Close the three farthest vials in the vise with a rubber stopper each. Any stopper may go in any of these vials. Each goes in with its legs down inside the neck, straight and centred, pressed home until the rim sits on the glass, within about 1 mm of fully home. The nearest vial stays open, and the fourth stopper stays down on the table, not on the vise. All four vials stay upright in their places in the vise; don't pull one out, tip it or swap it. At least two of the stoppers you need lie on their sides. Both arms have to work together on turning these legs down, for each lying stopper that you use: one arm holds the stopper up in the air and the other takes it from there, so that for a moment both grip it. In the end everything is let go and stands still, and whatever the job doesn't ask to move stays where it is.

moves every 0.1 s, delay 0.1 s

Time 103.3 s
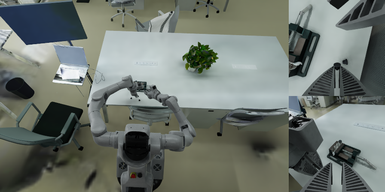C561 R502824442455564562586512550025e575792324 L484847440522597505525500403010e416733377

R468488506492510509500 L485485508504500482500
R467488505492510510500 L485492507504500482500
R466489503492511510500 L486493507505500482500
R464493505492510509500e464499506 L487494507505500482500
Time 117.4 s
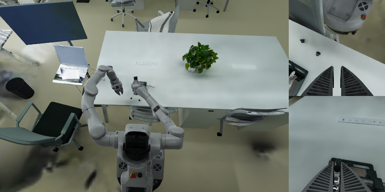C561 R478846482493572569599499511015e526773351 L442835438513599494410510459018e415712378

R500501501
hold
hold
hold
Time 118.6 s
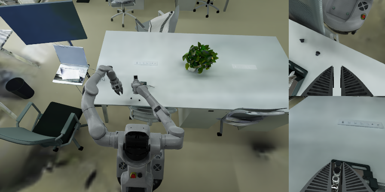C561 R479839480492572569599499512025e529775351 L443835438513599495410510458018e416712378

R526492478501492500500 L537507498
R519496485501495500500 L524506498
R519499483501494500500 L524506498
R522496478502492501500 L530508497
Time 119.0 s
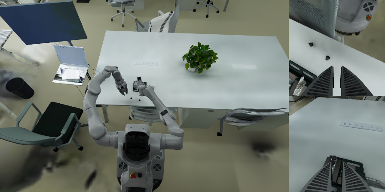C561 R485835473484570569598500522025e542783346 L455836438514599495410510459018e421712379

R530496475502491500500 L537508497
R521500482501494499500 L524506497
R522499483501494499500 L524507497
R522496478502491501500 L530508498
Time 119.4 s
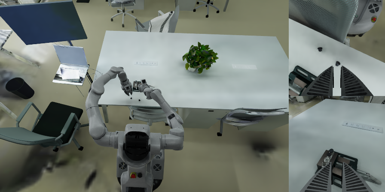C561 R493832464475568569594500534025e558787340 L468838437514599495410510459018e427713380

R530496475502491500500 L536509498
R522499483501494499500 L522507498
R521499482501494499500 L520510497
R523496477502491500500 L525513498
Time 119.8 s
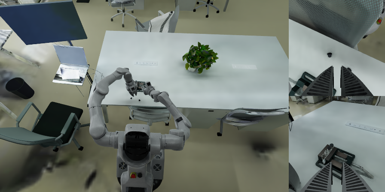C561 R501830455467566567590500544025e574787334 L479841437514599495410510459018e434716381

R527496476502491500500 L528514497
R522498485502495500500 L519511498
R518498488502496500500 L508512498
R515497487501495500500 L502514498
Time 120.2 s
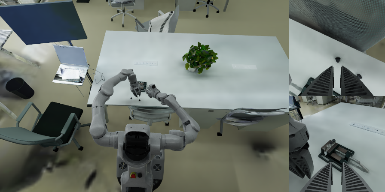C561 R508829448460565565585500552025e586784327 L487844436514599495410510458018e440719381

R515497488501495499500 L501514498
R512498490502496500500 L500513498
R510498492502497500500 L500511498
R508499493e507498492 L500509498
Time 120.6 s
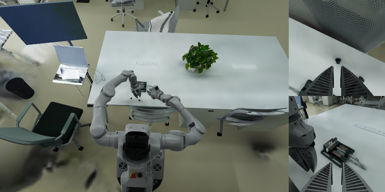C561 R513828444456564563582500558025e593781323 L487848436514599495410510458018e442722381

R506498495501498500500e505499494 L500507499
R503501493 L499506499
R504500495 L500506499
R503498496500498500500 L500506499e509506499
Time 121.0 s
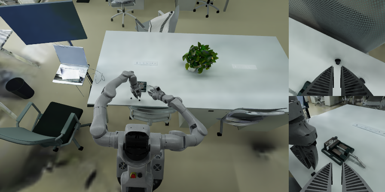C561 R515827442454563563581499559025e596780320 L487851436514599494410510458018e444724380

R503498495 L500506499
R504498498 L502502500
hold
R498499499
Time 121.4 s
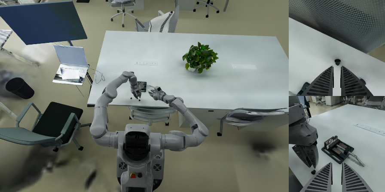C561 R517827441454563562580499560025e597779319 L487852436513599495410510458018e445725380

R498499499
R498499499
R498499499
hold
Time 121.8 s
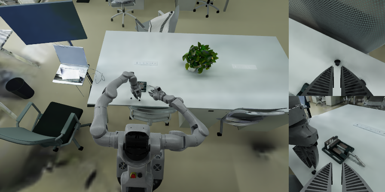C561 R516827440453563562579499561025e597779319 L487852436513599494410510458018e446725380

hold
hold
L500506500
L501511500
L501514497
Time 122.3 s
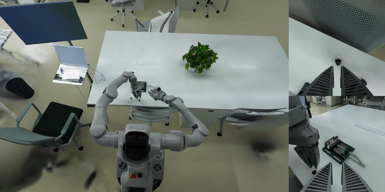C561 R516827440453563562579499561025e597779319 L488854436514599495410510458018e447727380

L500509497
L500507498
L500508499
L500508498
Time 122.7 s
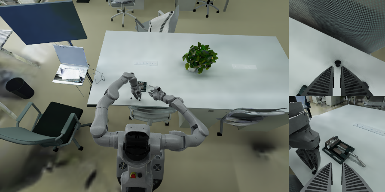C561 R516827440453563562579499561025e597779319 L488857436514599495410510458018e449730379

L500508497
L501508498
L501508498e511512496
L500506498
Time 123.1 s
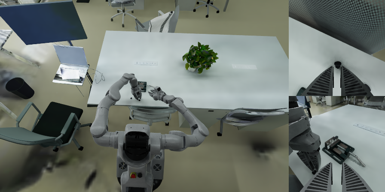C561 R516827440453563562579499561025e597779319 L488860435513599494410510458018e451732378

L502501500
hold
L501501498
L500501498
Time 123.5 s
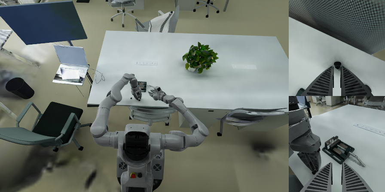C561 R516827440453563562579499561025e597779319 L488860436513599495410510459018e453734378

L500501498
L500501498
hold
hold
hold
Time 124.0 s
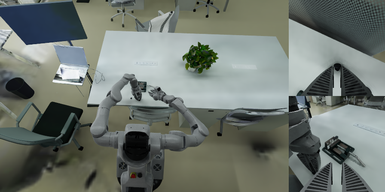C561 R516827440453563562579499561025e597779319 L488860435514599494409510459018e453734378

hold
L500500501500499500495
L500500501500499500495
L500500500500500500494e504504498
L500500500500500500495e504504498
L501499502500501500495
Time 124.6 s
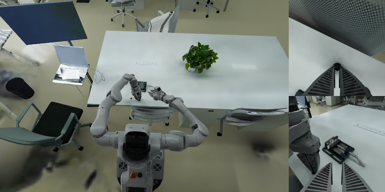C561 R516827440453563562579499561025e597779319 L488860435513599494410510458010e454734377

L501499501500500500495
L499503497499501501495e497500501
L500501499500500500507e496498501
L495504498
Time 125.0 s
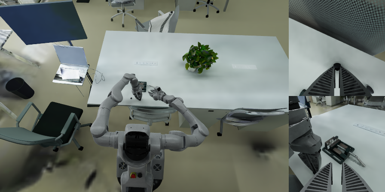C561 R516827440453563562579499561025e597779319 L489859435514599494410510458010e454735377

L495502500
L498499502e503500499
L499499502e504501499
L499499501
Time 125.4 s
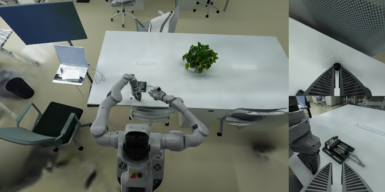C561 R516827440453563562579499561025e597779319 L489860435514599494410510457010e454735377

hold
hold
Le503503499
Le503503499
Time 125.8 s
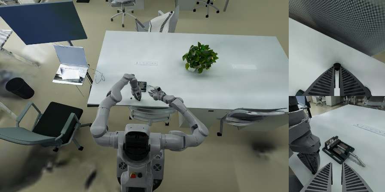C561 R516827440453563562579499561025e597779319 L488860435514599494410510457010e454734377

L502499501
hold
L499501498
L500500498
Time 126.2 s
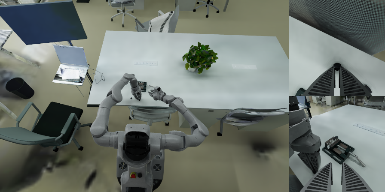C561 R516827440453563562579499561025e597779319 L488860436513599495410510457010e455734377

L501500499
L502499500
hold
hold
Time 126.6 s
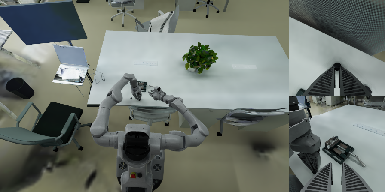C561 R516827440453563562579499561025e597779319 L488860436514599494410510458010e454733378

hold
L499485499
L499470500
L499469507
L497474508499494497500
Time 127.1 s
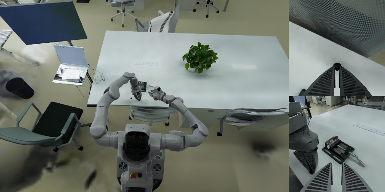C561 R516827440453563562579499561025e597779319 L488854434513599493410509458010e450726379

L495476506497488493500
L491483506496485491500
L491488507496484491500
L491493506495483491500
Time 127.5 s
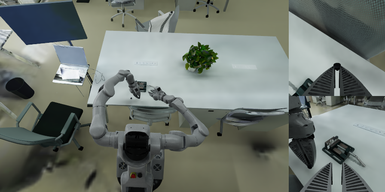C561 R516827440453563562579499561025e597779319 L487845435526596490420516442010e440721381

L491496504494483491500
L490499503494484491500
L490500503495484491500e469508497
R487500498497504503500 L490500502495484491500e468507496
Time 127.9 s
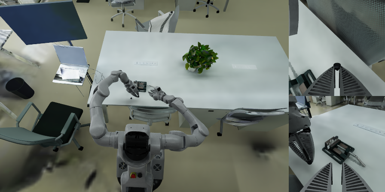C561 R516827440453563562579499561025e595781319 L486843437541590490438520424010e430723381

R473500496494509507500 L487503502494483491500
R464500493492510509500 L490501503494483490500
R463501492491510510500 L490501503494484491500
R464501493491511510500 L490501503494484491500
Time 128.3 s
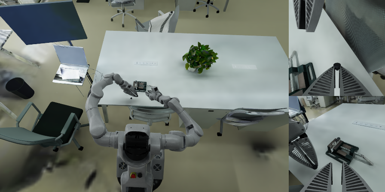C561 R504826439455564563587514548025e585787321 L482843438555583493459519411010e419725379

R464502493491511509500 L491501504495483491500
R463502493491510509500 L490501503495483491500
R463501493491510510500 L490500503494484491500
R465504496492510509500 L491500503494485491500
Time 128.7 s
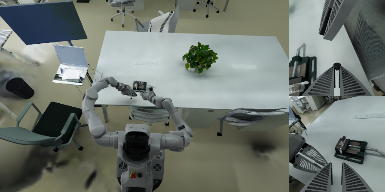C561 R492827438457565562590528533025e570794321 L480842439565576499480516403010e411727376

R469506499494508507500e459509494 L492501503495487492500
R475507500495506506500e466506495 L493502502497489494500
R483509503497503503500 L494502502497491496500e484505491
R490511506 L495501501497492496500
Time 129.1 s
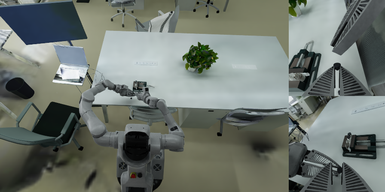C561 R481829438457566562590539521025e556798320 L478842440572569506498511401010e404730373

R493509506 L493504499497494497500
R495506506 L495502500498495498500
R495505505 L497501502499496498500
R496504505 L497500502499496498500
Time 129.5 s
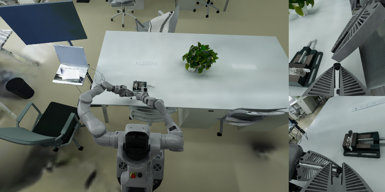C561 R478833439457566561590539521025e554798321 L477842440575566509506507400010e400731371

R497503505e491500500 L497500502499496499500
R498501503e491501499 L499500502
R498502499 L496499503498494497500
R500503499 L494499504496489494500
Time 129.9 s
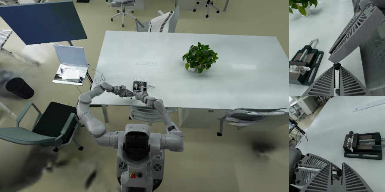C561 R477833441457566562590539521025e552798321 L476842440576564512510506401010e399732370

R501502500 L493501502496489494500
R501502500 L495502501498495497500
R501502500 L497501501
hold
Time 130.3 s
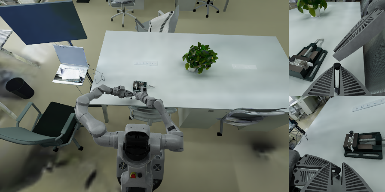C561 R477833441457566562590539521025e552798321 L474842441578560517520501402010e396733368

hold
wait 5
R498504501500500501500
R496507502500501502500
R496508502
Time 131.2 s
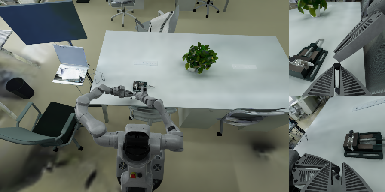C561 R477835441457565562589540520025e552798321 L474842441578560517521501402010e396733368

R496506501
R496504501
R496503500
R496503500
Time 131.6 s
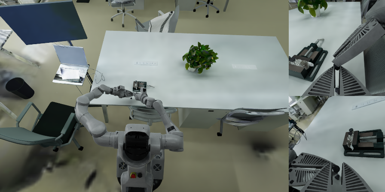C561 R476837441457565562589540520025e551798320 L474842441578560517521501402010e396733368

R496504500
R497504499
R498502499
hold
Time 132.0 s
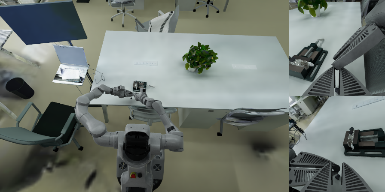C561 R475839441457565562589540520025e551798320 L474842441578560517521501402010e396733368

hold
hold
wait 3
R500500500500500501495
R500500500500500501495
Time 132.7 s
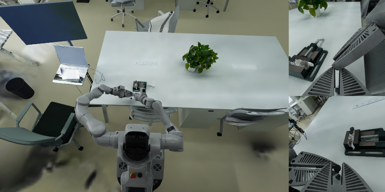C561 R475839441456565562589541520023e551798319 L474842441578560517521501402010e396733368

R502500501500500500494
R501499501500500500494
R500499500500500500494
R500499500500500500494
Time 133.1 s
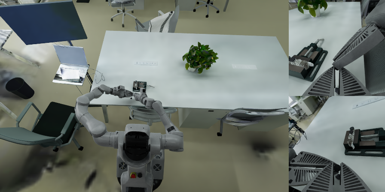C561 R475839441456565562589541520016e551798319 L474842441578560517520501402010e396733368

R500499500500500500495
R500499500500500500495
R500499500500500500507
hold
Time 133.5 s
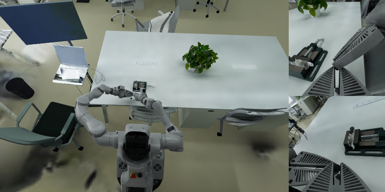C561 R475839441456565562589541520016e551798319 L474842441578560517520501402010e396733368

hold
hold
R500500501500500500504 L500501500500500500515
L500501500500500500515
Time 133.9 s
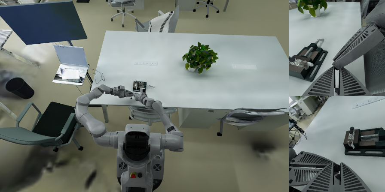C561 R475839441456565562589541520016e551798319 L474842441578560517520501402013e396733368

L500500500500500500509
hold
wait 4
L488493498
L475486495500499500500
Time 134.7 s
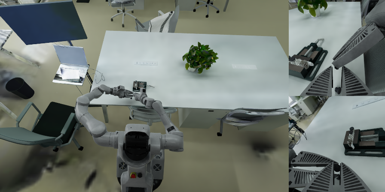C561 R475839441456565562589541520015e551798320 L474842441578560517520501402023e395733367

R503493507500500498500 L469483501501492499500
R506486515501501495500 L470483508501486498500
R504488527502502491500 L475487511500485498500
R499494534503503488500 L480489512500486499500
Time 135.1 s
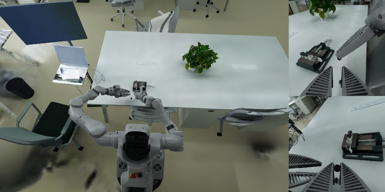C561 R477836447462568563592535518015e548796325 L463834444577557529535501406023e385728360

R498496532503502489500 L486493509500489499500
R498495532503502490500 L487493510500489499500e486498483
R499497536503503488500e467481524 L485493511500487498500e486498482
R498495532503503490500e467481520 L485500504499489499500
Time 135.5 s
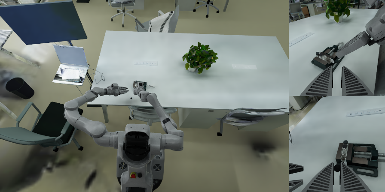C561 R479837461477571567597517515015e540789336 L458829450572555543551501414023e380725354

R492497526502502491500 L486498505500489499500
R496499527502502490500 L488494509501489499500
R498497526502502492500 L489496506500491499500
R499496521502502494500 L491497504499493499500
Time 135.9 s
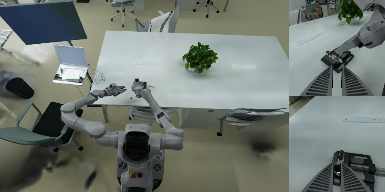C561 R478837471488572568599504513015e531782344 L454827453566553553562500422023e376724350

R499502513501501496500e486490505 L491498504499493499500
R499506507e490495500 L492499504500494500500
R498510502 L493499503500495500500
R500509502500500499500 L494500503500496500500
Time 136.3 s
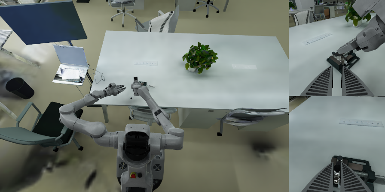C561 R478839475491572569599501512015e527778346 L452825455562552559569500427023e375724347

R500506502 L495501502499496500500
R499504502 L496501501499497500500
R500504502 L496500501500497500500
R500505503501501499500 L495500502500497500500
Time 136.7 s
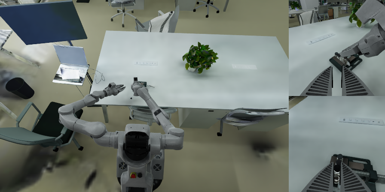C561 R478842475492572568599500512015e526778346 L451824457560551562572499431023e374724347

R500505503 L496500501500497500500
R499502501 L497501500e501496502
L498502499e502496503
L500494505
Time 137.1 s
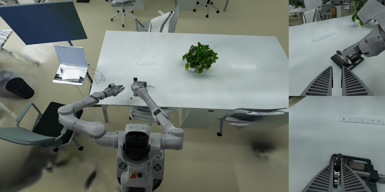C561 R478843476493572569599499511015e525778346 L450826456558552563574499433023e374723346

L499497503
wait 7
R501502500
R500504500
R500504500
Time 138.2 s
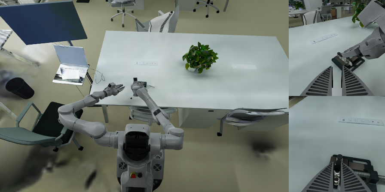C561 R478843476493572570599499511015e525778346 L449825457558551563574499433023e374722347

R501503499
hold
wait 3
R500503500
R500505500
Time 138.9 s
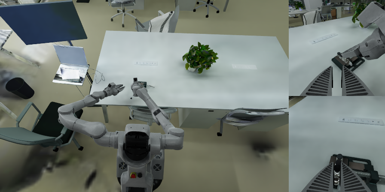C561 R478844476493572569599499511015e525778346 L449825457558551563574499433023e374722347

R501505500
R500504500
R500503500
hold
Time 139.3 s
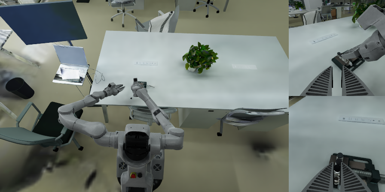C561 R478845476493572569599499511015e525778346 L449825457558551563574499433023e374722347

hold
hold
R500502501
R500504500
R500504500
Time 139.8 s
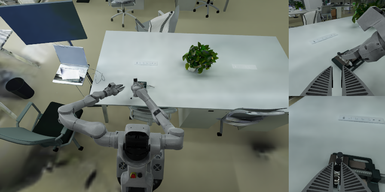C561 R478846476493572569599499511015e525778346 L449825457558551563574499433023e374722347

R500504500
R500503500
hold
hold
